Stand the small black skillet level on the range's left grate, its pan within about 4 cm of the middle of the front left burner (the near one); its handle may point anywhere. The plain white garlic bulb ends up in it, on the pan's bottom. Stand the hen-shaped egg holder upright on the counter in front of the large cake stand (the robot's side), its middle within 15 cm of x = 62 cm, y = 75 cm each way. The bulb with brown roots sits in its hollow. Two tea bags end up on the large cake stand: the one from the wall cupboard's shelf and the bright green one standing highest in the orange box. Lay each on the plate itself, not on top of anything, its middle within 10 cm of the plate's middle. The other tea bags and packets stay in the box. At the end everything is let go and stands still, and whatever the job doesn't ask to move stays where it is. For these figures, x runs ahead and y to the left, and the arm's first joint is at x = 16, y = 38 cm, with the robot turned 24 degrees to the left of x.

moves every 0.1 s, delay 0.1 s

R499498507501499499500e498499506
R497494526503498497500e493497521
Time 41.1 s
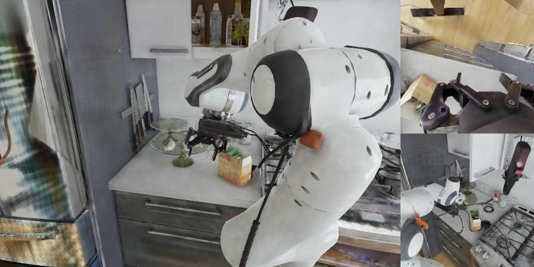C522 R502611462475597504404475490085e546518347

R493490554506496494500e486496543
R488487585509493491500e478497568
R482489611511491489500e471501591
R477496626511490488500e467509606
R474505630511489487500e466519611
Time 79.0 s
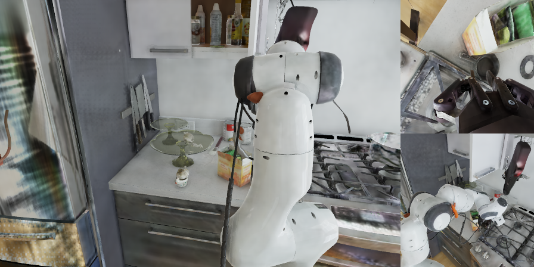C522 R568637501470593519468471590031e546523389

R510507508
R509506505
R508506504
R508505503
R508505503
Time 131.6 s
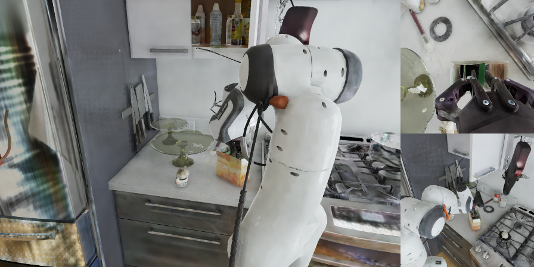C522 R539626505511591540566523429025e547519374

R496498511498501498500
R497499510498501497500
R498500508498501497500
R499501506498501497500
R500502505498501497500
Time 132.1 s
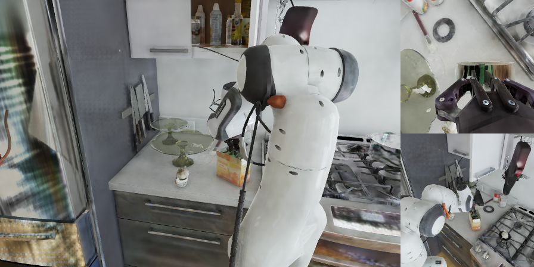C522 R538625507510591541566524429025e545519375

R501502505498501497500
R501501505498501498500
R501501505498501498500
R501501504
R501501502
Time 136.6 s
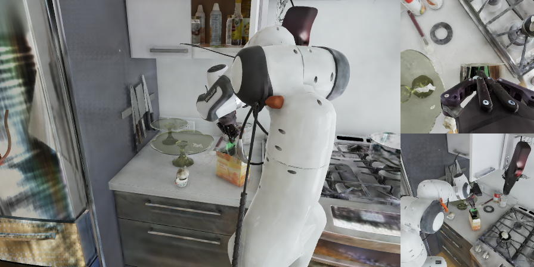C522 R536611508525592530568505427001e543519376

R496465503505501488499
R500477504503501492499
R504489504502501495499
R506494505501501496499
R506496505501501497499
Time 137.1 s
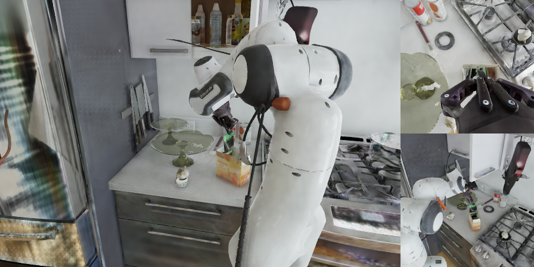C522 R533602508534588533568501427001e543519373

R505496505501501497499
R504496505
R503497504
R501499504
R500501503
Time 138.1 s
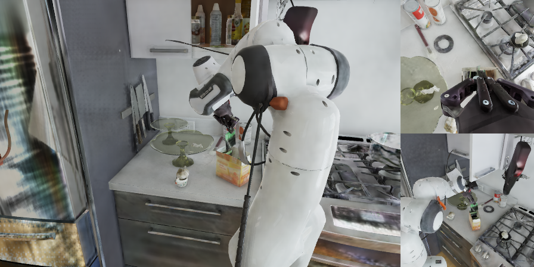C522 R535601509537587534568500426001e543519374

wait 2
R489498508506503505499
R478497516513506510499
R468497524518508513499
R465500527521509515499
R463505527521510515499
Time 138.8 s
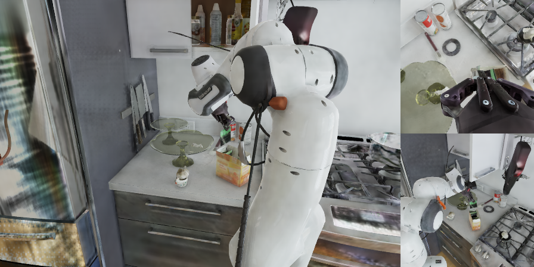C522 R529599514532585542562514423001e542519375

R463510526522510515499
R462514526522510515499
R462517526522509516499
R463520525521509516499
R463521525521509516499
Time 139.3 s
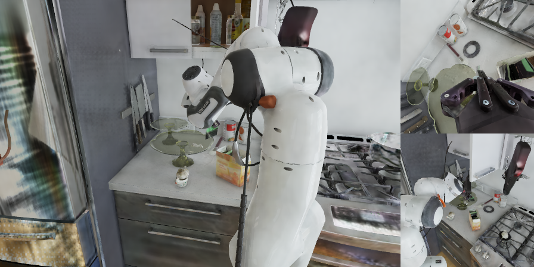C522 R516601525526575561546546424001e537520380

R464522526521509516499
R463521528521509516499
R461519530521509517499
R460517532522509517499
R460518533522509516499
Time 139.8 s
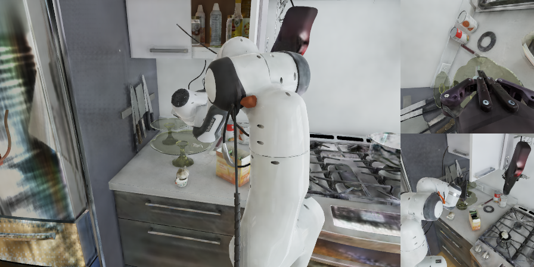C522 R504608534523559577526573436001e529524388

R460519534521509516499
R471526527515507512499
R482531520510505508499
R492527512505503504499
R499520507502501502499
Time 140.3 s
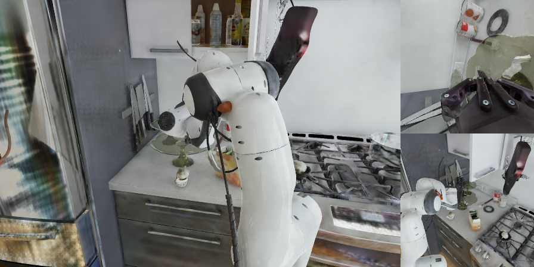C522 R491616543523545586508588452001e519531396

R502510504501500501515
R502504502500500501515
R502503500500500501512
R502504499
R502505498
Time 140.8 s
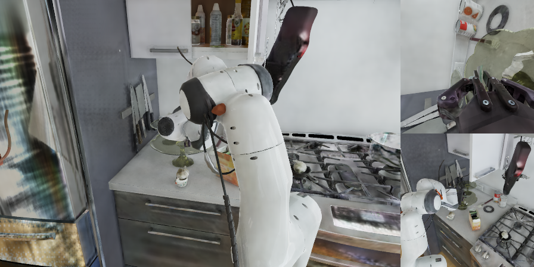C522 R491618545523543587507589454016e516533399

R502505498
R502505498
R502505498
R502504498
R502503498
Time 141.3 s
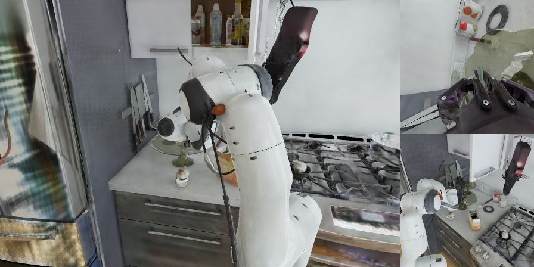C522 R491619545523543587507589454016e516533399

R501502498
R502495488
R503489478
R504471471499499500514
R504453466500500500514
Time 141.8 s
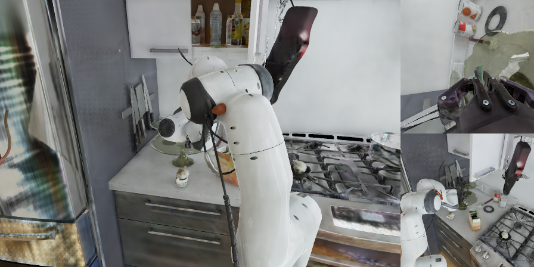C522 R492618543523544587506588454018e518531396

R505434467500500500511
R506423468
R506443474
R506467478497501498500
R505490483497501498500
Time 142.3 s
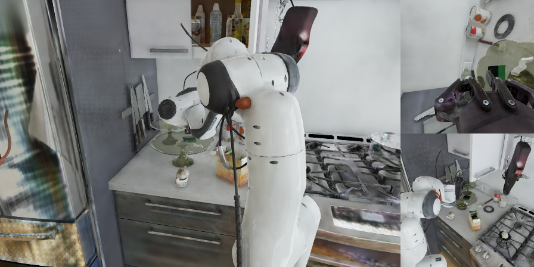C522 R492597537521542588506590456030e526524387

R503502487496502498500
R501504490497502498500
R500502492497502498500
R500499494
R501497496
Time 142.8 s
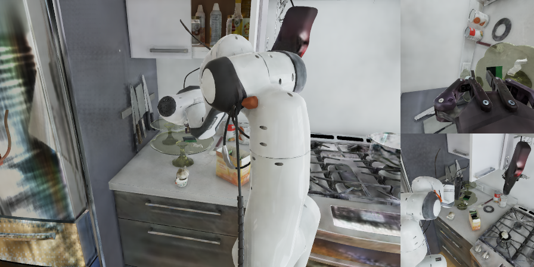C522 R493597534523544587507588454030e529523385

R502497497
R502498499
hold
hold
hold
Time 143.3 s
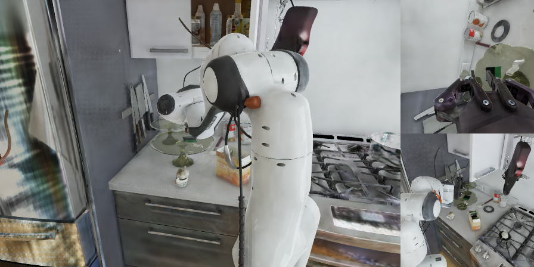C522 R493596533523544587507588453030e530522384

hold
R502481509504502500500e500500500
R509431525513506499500e502499498
R521363539524511498500e505497495
R516376534521509498500e504498496
R526338530526512499500e506497495
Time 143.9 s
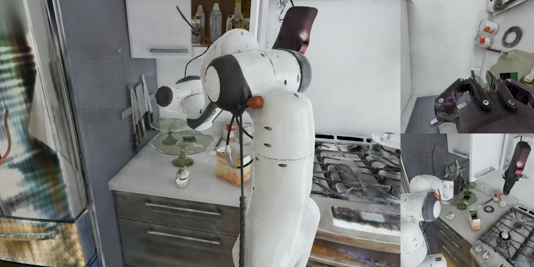C522 R498576539530533589505593463030e531522383

R519388519519509499500e501499498
R530360512523514500500e501500499
R536353501524516500500e500500500
R526386500519512500500e498501502
R518411497515508500500e497501502
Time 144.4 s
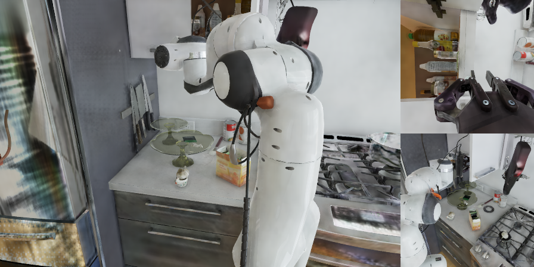C522 R513519542548507588499600492030e534520379

R507454501509504499500e495502505
R501478505506502498500
R496490507504501498500
R495493508503500498500
R494493508503500498500
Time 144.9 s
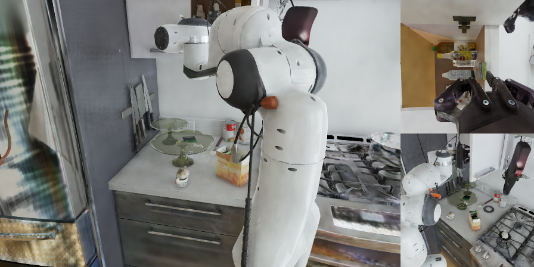C522 R516509540551503586498600497030e535520378

R494493508503500498500
R494494508503500498500
R495495507503500498500
R497497505
R499498503
hold
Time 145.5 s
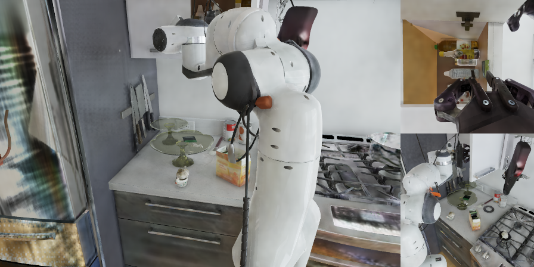C522 R514508542551500586501600500030e533521380

hold
hold
hold
hold
hold
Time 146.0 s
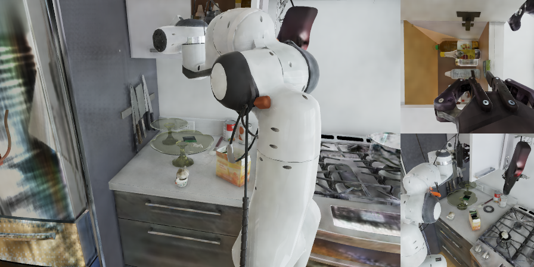C522 R515507542551500586500600500030e533521381

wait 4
R499515504
R499529509
R499537513
R507532524
R515521533
R518510534
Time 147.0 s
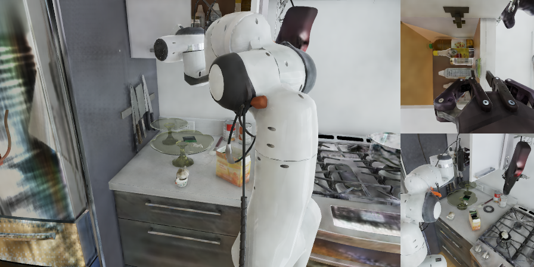C522 R515516546551500586500600500030e532522382

R517501533
R510497526
R504497520
R499499514
R498500511
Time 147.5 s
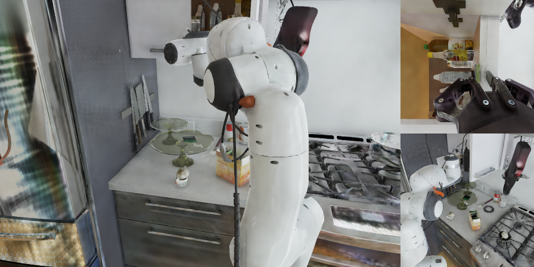C522 R521517554550499586501600501030e530524388

R499500510
R500500509
R501500508499501501470
R501501507499501501470
R500501507499500501473
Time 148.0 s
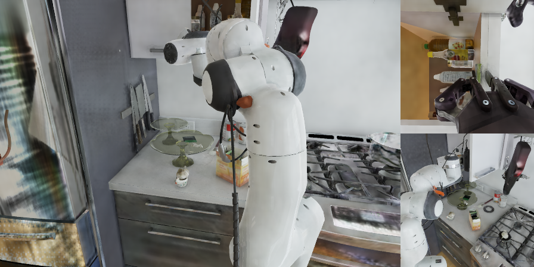C522 R521517555550499586501600501021e529524389

R500501507499500501483
R500501506499500501492
R500501505499501501495
R499501504499501500495
R498501502499500500495
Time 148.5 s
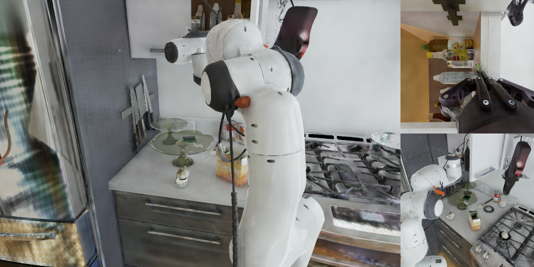C522 R521517556551499586500600501004e529525390

R499502501
hold
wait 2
R496497493
R493493487
R486493474
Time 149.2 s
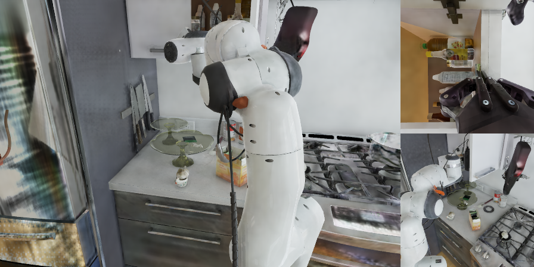C522 R520517557550500586500600500004e528525390

R482493463
R483495456
R489497461
R493498463
R497498466
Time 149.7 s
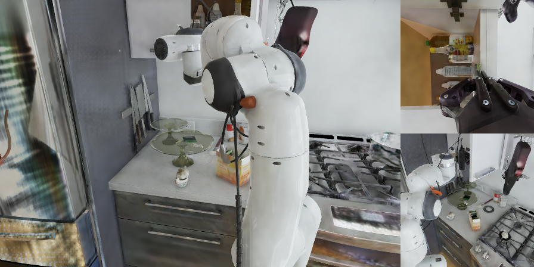C522 R512515549550501587498600500004e529523386

R497498468
R497497470
R497496472
R499495474502501498495
R500495476502501498495
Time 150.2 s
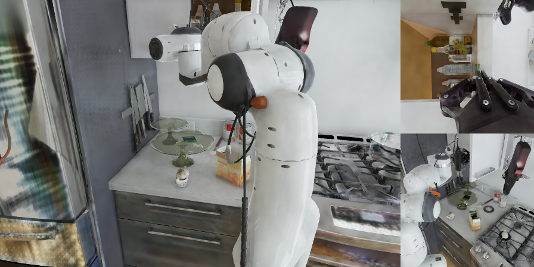C522 R509516543550502587498600498004e532521381

R500495477502502498495
R500495477502502498495
R500494479502501498495
R501494482502501498495
R503494484502501497495
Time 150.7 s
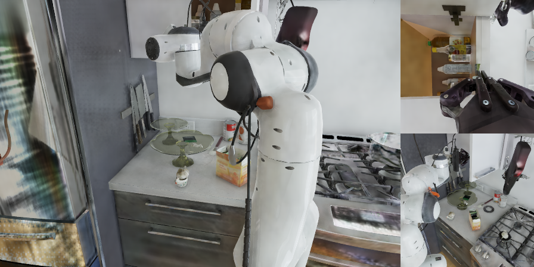C522 R508516540550503587498600498004e533521379

R504494486503501497495
R504494486503501497495
R504493486503501498495
R503494488
R502496491
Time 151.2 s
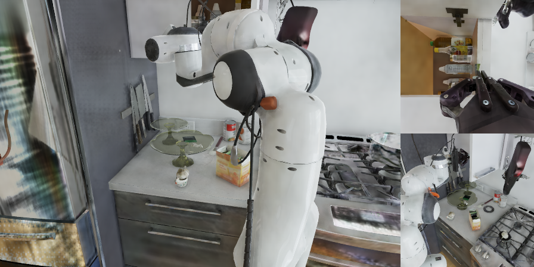C522 R508515538550501586501600498004e534520378

R501499496
hold
R500502502
R499501502
R499500502
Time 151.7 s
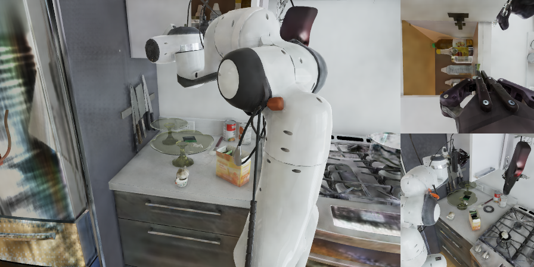C522 R509515536550500586500600500004e536520376

R499499502
R499499502
R499499502
R499499502
R499499502
R499499502
R494513502498500501495
R489527501496499502495
R485541500494499503495
R488538498494499503495
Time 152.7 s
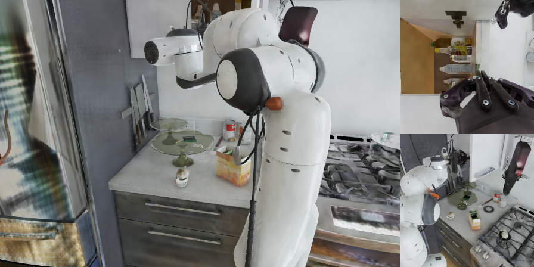C522 R506519536550501587500600499004e535520377

R488542497492499504495
R488543495492499505495
R487548495491499505495
R489539495492499505495
R488541496492499505495
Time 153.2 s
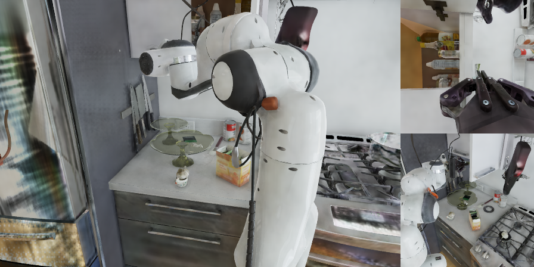C522 R501533536548509587498600491004e533520378

R487543496492499505495
R485548495491498506495
R487540496492498505495
R486541497492498506495
R484543497492498506495
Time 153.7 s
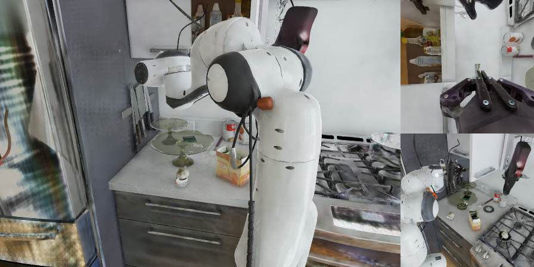C522 R496547535548516587495599485004e530521379

R481548497491497506495
R484540498492497506495
R484541498492497506495
R483542498492497506495
R481547497491497507495
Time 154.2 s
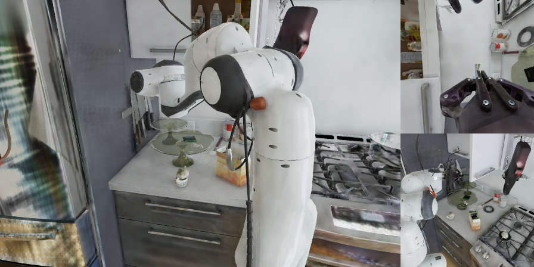C522 R490561534545524586492597477004e527522381

R484539498493498506495
R483540498492498506495
R482542498492497506495
R479546497491497507495
R484538498493497506495
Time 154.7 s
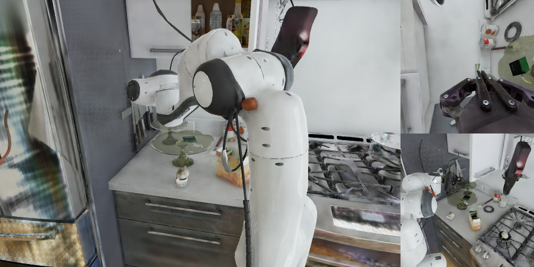C522 R484575533543532585489595470004e523524384

R483539498492498506495
R482541498492498507495
R480546497491498507495
R483537498493498506495
R483538499493498506495
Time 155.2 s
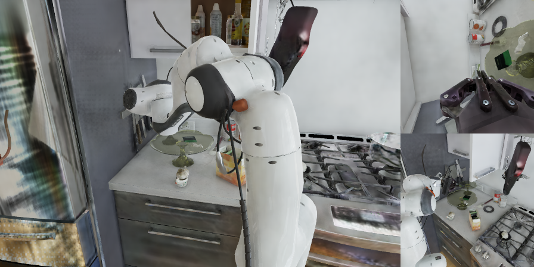C522 R478588532540538583486592464004e519526387

R482540500492497507495
R479544500491497507495
R483535501493498506495
R484537501493498506495
R483539503493498507495
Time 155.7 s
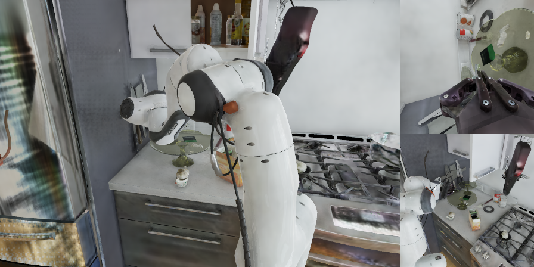C522 R472602531537546581485589457004e515529390

R483539503493498507495
R487537504495499506495
R490535505496500505495
R493526506497500505495
R494518506498499504495
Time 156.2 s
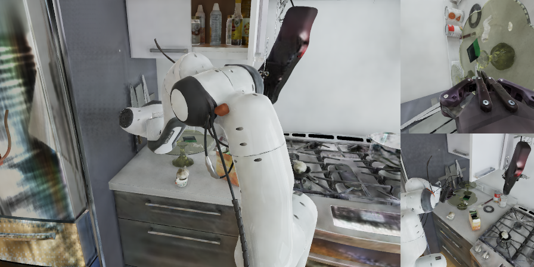C522 R469616530535551579483586452004e511532393

R495509506499499504514
R496503506499499504511
R496500506499499504510
R496500506499499504500
R497500505499499504500
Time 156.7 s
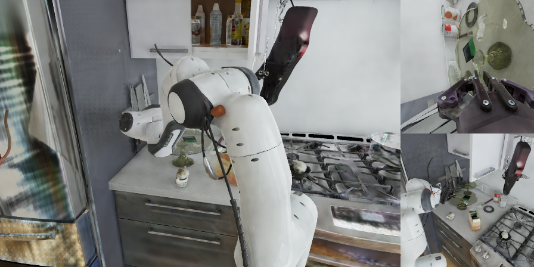C522 R468618530535551578482586452015e510534394

R497501505499499504500
R498501504499499503500
R498501503
R498501501
R498501499
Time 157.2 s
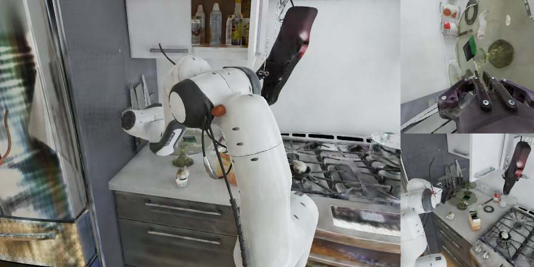C522 R468618532533552579480585452015e510534395

R499501499
hold
R497494491
R494488483
R491475474500500499540
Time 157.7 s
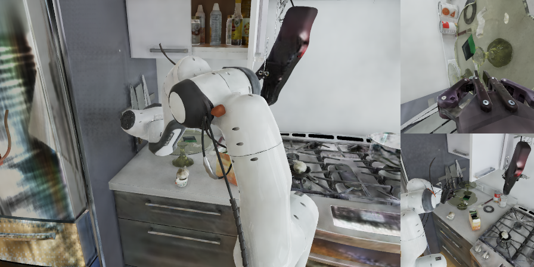C522 R467619531532553579479585451015e510533394

R491461467500501499540
R494445462499501498540
R498435459499501498540
R501430459499501497540
R503430458498501497540
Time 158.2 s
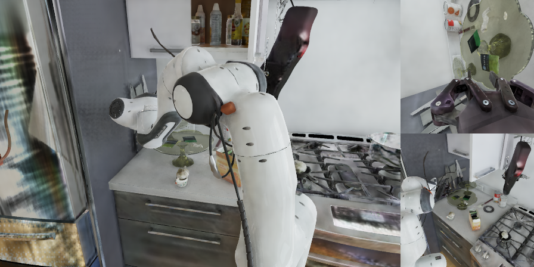C522 R459601523531552579478585452054e514529388

R507452466498501497531
R510474475498501497522
R512493484498501497513
R513504489498501497500
R512505490498501497500
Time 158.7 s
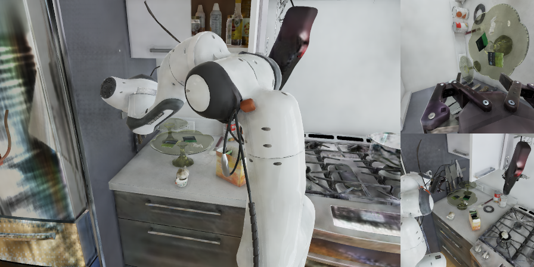C522 R458588517531553579479585452085e519525382

R511503491499501498500
R509500492
R507497493
R504496495
R502497497
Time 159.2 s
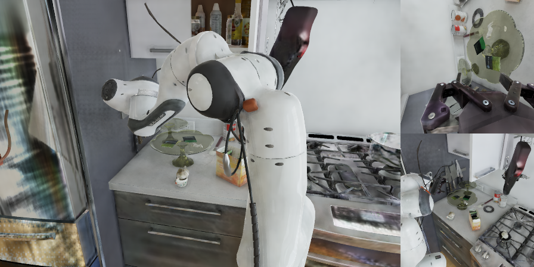C522 R461589515532553578479585451085e520524381

hold
hold
R499500503
R499500503
R498499503
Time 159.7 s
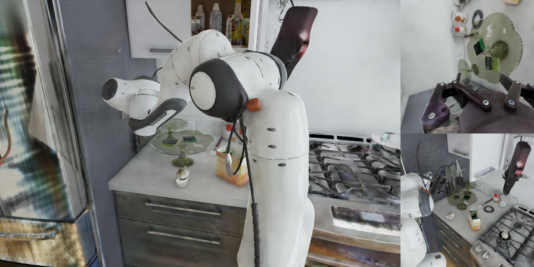C522 R461589514532554578479584451085e521523381

R498499503
R498499503
R498499503
R498499503
R498500503
R498500502
R498500502
R498500502
R498500502
R498500502
R499500502
hold
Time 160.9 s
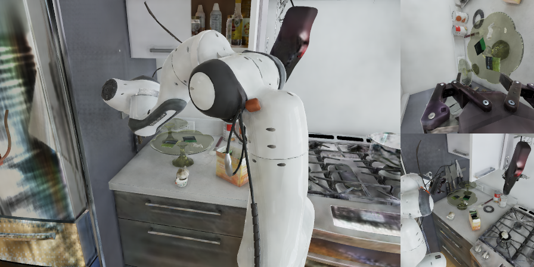C522 R461589515532553578480585451085e521524381

hold
hold
hold
hold
hold
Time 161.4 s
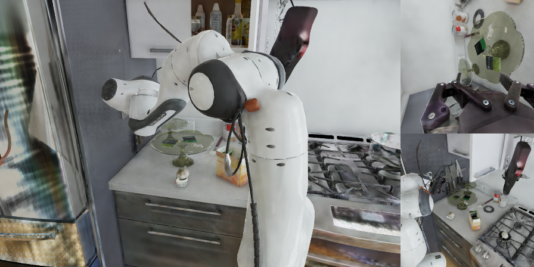C522 R461589515532553578480585451085e521524381

done
